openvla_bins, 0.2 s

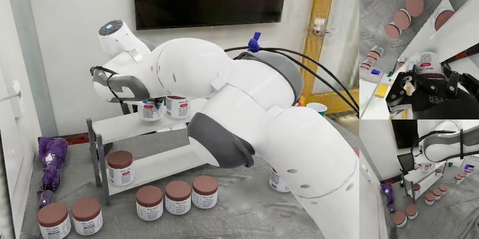R -111 -51 1099, 20 55 81, -92 -18 35, 86. Camera 843, 0 -88 -48

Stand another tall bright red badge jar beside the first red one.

128 128 128 128 128 128 134
